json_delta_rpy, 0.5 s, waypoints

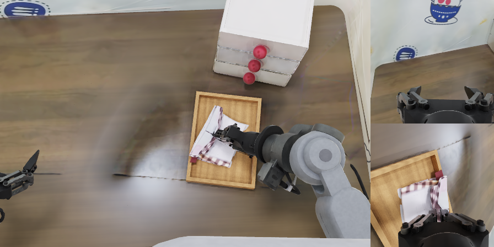R 369 -63 43, 32 54 -78, 31 71 63, 9. L 298 334 214, 79 -21 -57, -25 -97 1, 89. Camera 113 3 1073, 27 0 -96, 1 -100 0

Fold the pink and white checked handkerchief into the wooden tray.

{"right": {"position": {"x": -5.1, "y": -49.0, "z": 14.5}, "rotation": {"roll": -6.5, "pitch": 2.4, "yaw": -0.9}, "grip": 0.00}}
